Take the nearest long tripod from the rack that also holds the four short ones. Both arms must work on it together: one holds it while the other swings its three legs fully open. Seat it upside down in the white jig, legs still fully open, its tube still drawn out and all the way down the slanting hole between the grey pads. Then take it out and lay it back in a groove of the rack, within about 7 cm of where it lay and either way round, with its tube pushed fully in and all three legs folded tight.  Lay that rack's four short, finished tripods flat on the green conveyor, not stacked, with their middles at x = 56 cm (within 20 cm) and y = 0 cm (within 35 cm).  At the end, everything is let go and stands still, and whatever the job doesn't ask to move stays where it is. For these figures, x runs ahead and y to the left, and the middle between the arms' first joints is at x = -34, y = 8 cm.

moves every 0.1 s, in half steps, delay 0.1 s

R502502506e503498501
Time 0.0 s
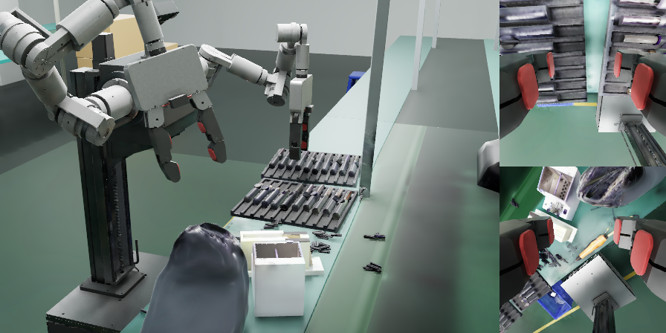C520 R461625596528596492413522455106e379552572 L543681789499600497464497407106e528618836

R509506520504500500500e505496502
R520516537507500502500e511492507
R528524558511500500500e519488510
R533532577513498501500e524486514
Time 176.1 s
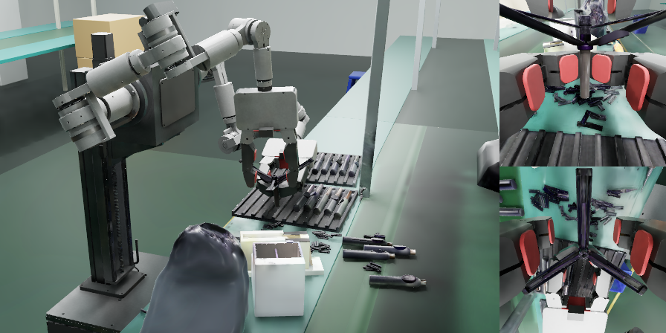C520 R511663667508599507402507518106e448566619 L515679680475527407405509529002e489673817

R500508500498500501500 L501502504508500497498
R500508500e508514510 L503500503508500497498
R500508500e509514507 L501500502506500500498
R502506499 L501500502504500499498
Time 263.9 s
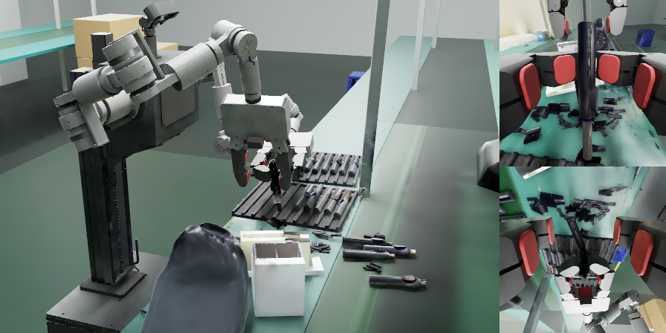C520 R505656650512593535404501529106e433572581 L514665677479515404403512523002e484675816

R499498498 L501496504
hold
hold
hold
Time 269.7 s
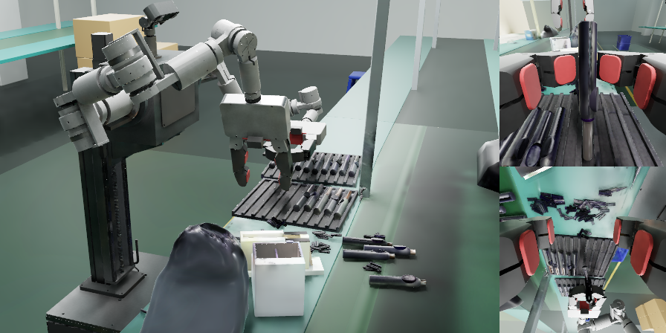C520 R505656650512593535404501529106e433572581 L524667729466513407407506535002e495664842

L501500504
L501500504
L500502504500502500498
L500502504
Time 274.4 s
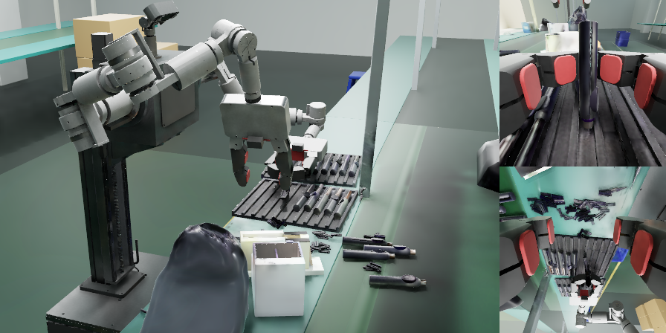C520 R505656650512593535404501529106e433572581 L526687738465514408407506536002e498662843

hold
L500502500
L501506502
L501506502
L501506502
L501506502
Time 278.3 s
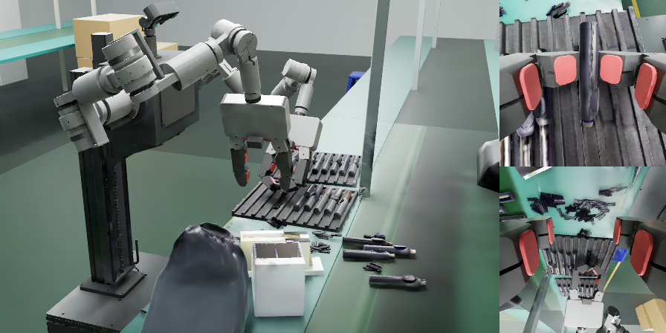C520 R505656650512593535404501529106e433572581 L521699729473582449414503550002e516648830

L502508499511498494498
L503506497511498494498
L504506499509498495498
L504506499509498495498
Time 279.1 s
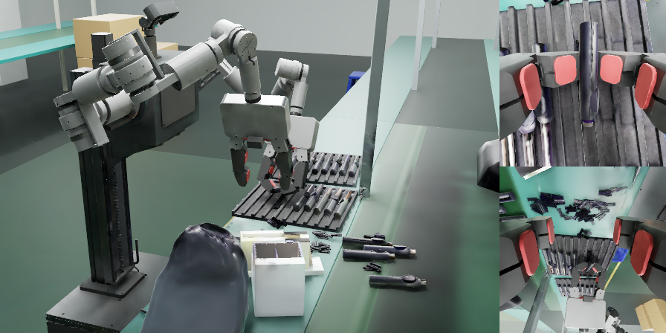C520 R505656650512593535404501529106e433572581 L521702729480589459412502548002e520644823

L502504499506500498498e511484494
L502504499511498496498
L502504499512498493498
L504504499512498493498
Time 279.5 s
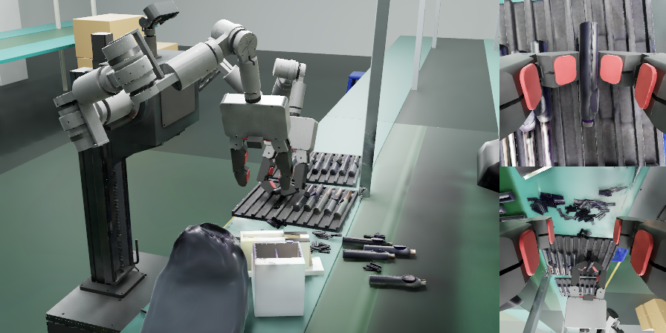C520 R505656650512593535404501529106e433572581 L521703729483592464412502547002e521642820

L504504500512498493498
L502502499509500495498
L502502499512498493498
L503502501518498491498
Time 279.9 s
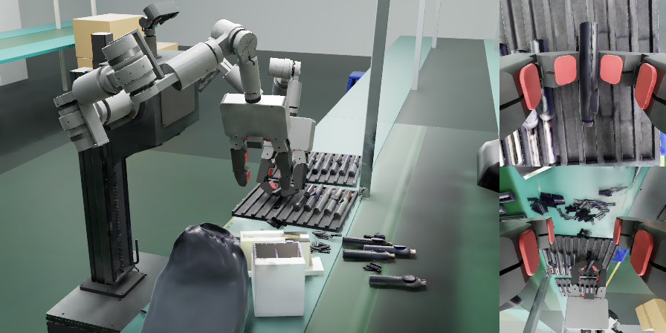C520 R505656650512593535404501529106e433572581 L521703728486595470412502547002e523639814

L504500500520498491498
L504500500514498493498
L503500501506500498498
hold
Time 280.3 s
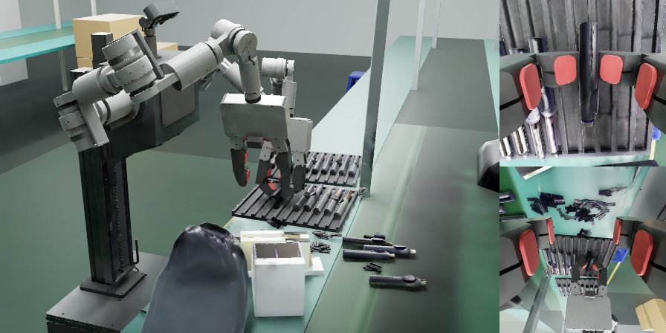C520 R505656650512593535404501529106e433572581 L521704728492598482411501546002e524634804

hold
hold
hold
L502504499512498493498
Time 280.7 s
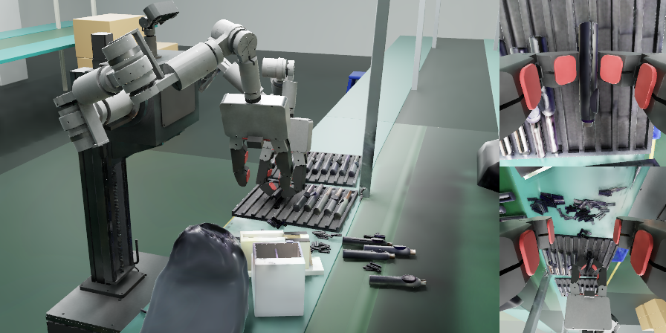C520 R505656650512593535404501529106e433572581 L522704729492598483411501546002e524633804

L503510501524496489498
L504506499526496488498
L506504504526496488498e475484415
L503500503518498491498e475496437
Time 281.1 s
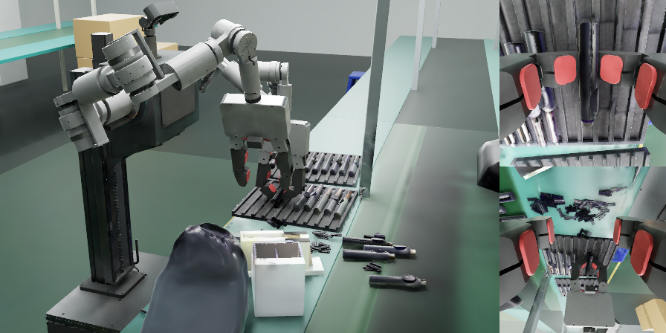C520 R505656650512593535404501529106e433572581 L523705729499600498410500544002e523629792

L502500499509500495498
L500498500504500499514
L499494503502500499510
L499494503500500500520
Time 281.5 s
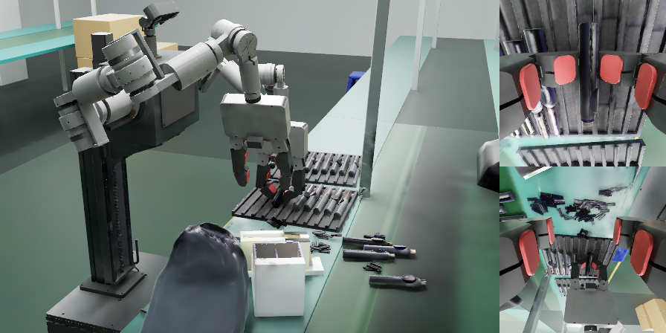C520 R505656650512593535404501529106e433572581 L523706730502600505410500543002e520628784

L498494501500500500514
L498492501500500500527
L496492501500500500519
L498484501498500501510
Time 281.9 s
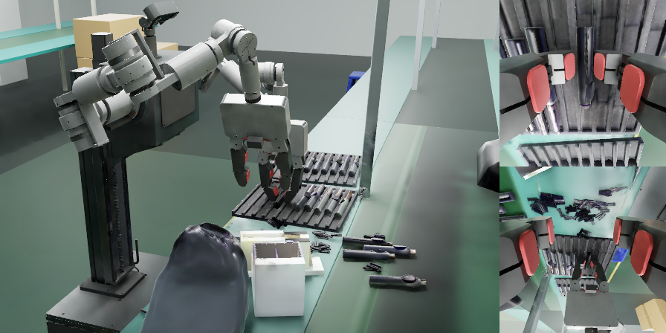C520 R505656650512593535404501529106e433572581 L523704730503600505410500543034e520627784

L500476500498498501515
L500472500498498501529
L501472502496498501533
L500472500496498501507
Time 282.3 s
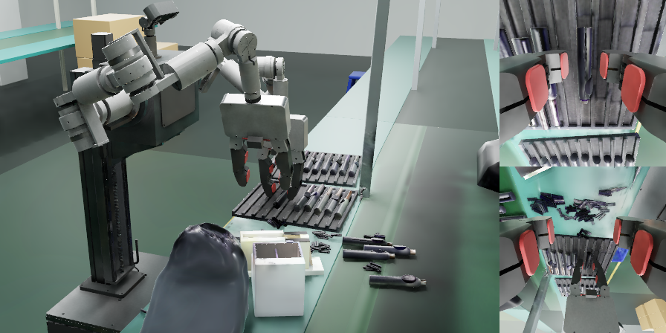C520 R505656650512593535404501529106e433572581 L522699730502600503409500542069e520625784

L499472498498500501534
L500470500498500501538
L500470500497498503511
L500480500
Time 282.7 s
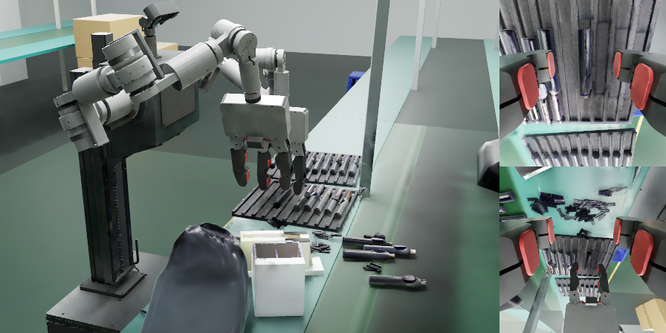C520 R505656650512593535404501529106e433572581 L523693730501600501409501542106e521622784

L500480500
L501474502e509472507
L500470500498500501500e512468508
L500474500
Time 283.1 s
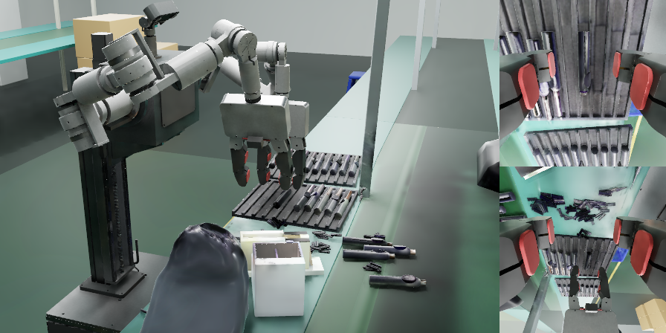C520 R505656650512593535404501529106e433572581 L522688730500600500409500542106e522618784

L500488500
hold
hold
hold
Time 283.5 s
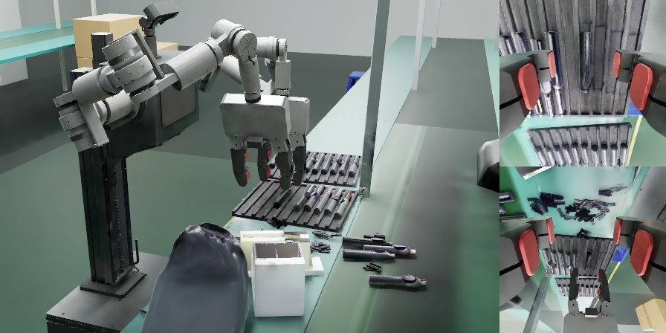C520 R505656650512593535404501529106e433572581 L523685730500600500409500541106e523615784

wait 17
L498500488498500501500
L495502476
L494502472496500501500
L494502472494500500500
L494502472
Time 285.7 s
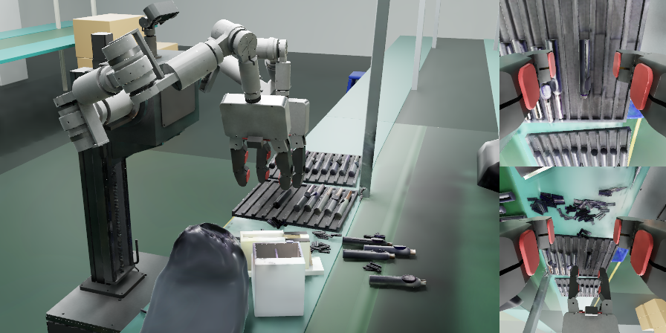C520 R505656650512593535404501529106e433572581 L521686726499600498409500541105e522615783

L495502474496500501500
L495504474
L495506474
L494504472496500501500
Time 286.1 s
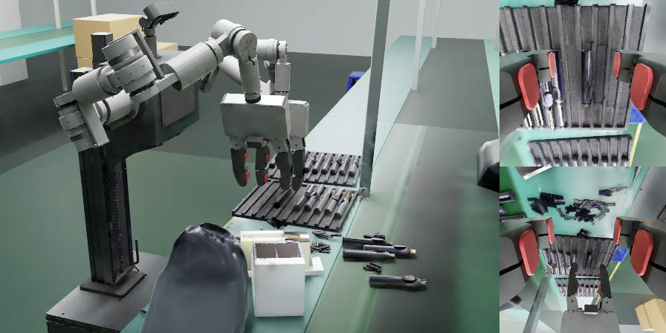C520 R505656650512593535404501529106e433572581 L520687721498600496409500541105e521615781

L494504472
L494506472
L493506470496500501500
L494506472
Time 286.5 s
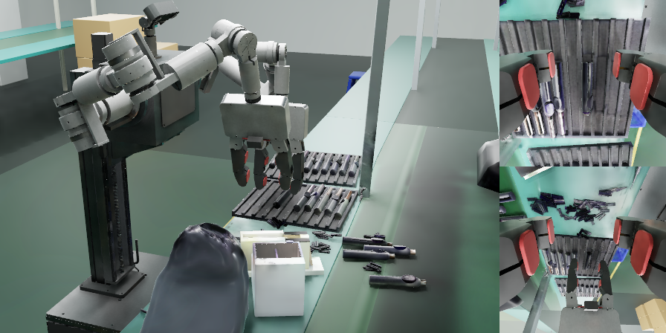C520 R505656650512593535404501529106e433572581 L519688715497600494409500541105e520615778

L497504480
L496504478498500501500
L495508474496500501500
L494508472
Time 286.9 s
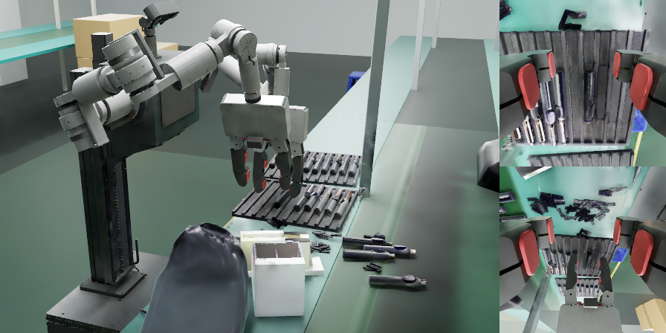C520 R505656650512593535404501529106e433572581 L518689710497600492409500541106e518615776

L495510474496500501500
L494510472
L495510474496500501500
L495508474
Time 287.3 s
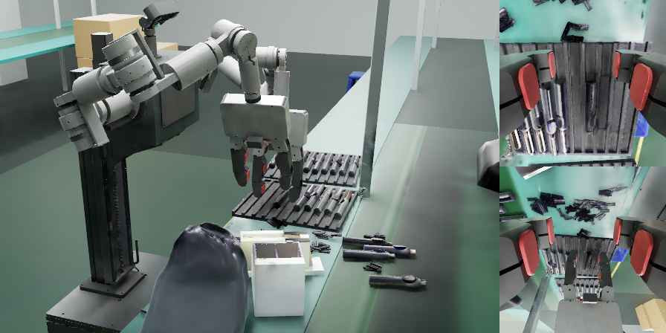C520 R505656650512593535404501529106e433572581 L517691705496599490409501540106e517615775

L496506482
L496506484498500501500
L498510482
L498512482496500501500
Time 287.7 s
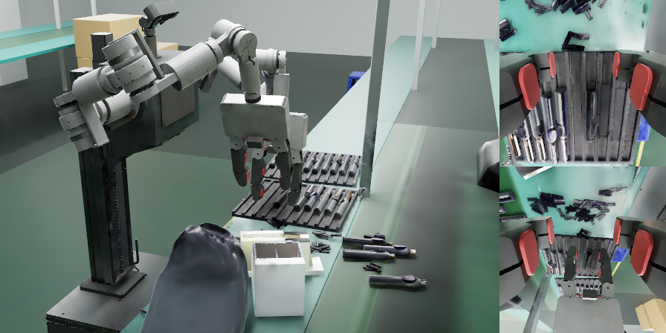C520 R505656650512593535404501529106e433572581 L516692700495599488409501540105e516616773

L496510484
L495508487
L497506486498500501500
L497506486
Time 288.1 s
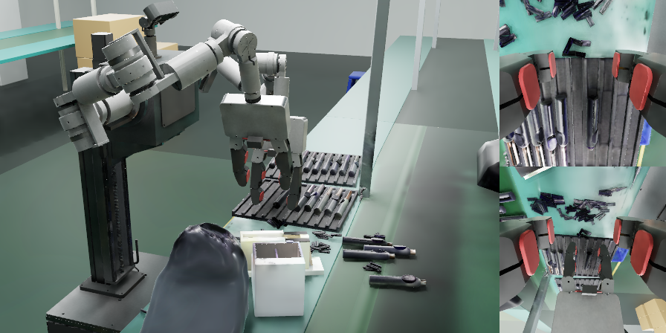C520 R505656650512593535404501529106e433572581 L515694698495599486408501540105e516617772

L498506490496500501500
L498506490
L499506492
L500506494
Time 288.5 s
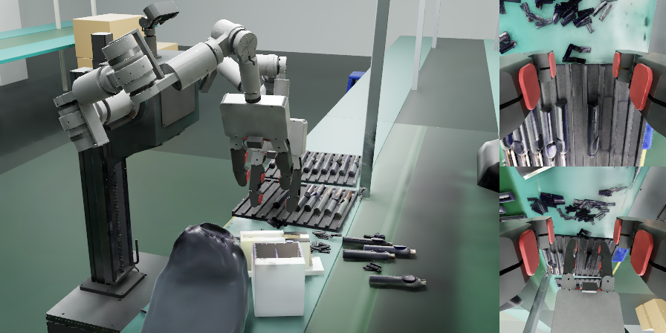C520 R505656650512593535404501529106e433572581 L515695695494599484409501540105e515618772

L498506494498500501500
L499506496
L499506496
L500504496498500501500
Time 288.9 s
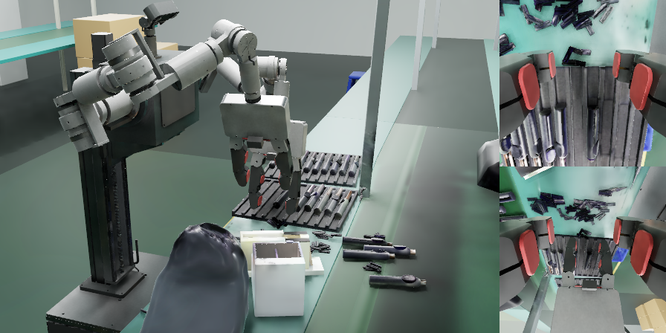C520 R505656650512593535404501529106e433572581 L514697694493598483409500540106e515619772

L500504496
L499504498
L499504496498500501500
L501504497
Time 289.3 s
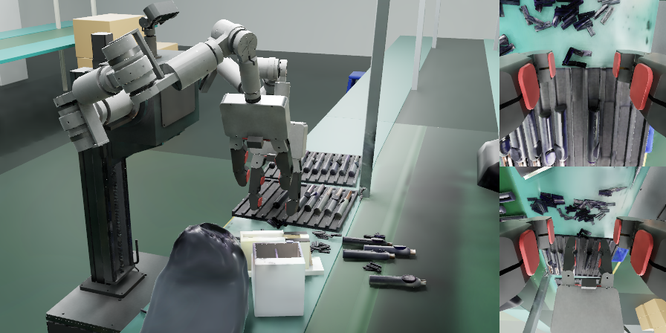C520 R505656650512593535404501529106e433572581 L514697693493598483408500540106e515619772

L501504497
L499504496
L499504496497500499500
L499504496
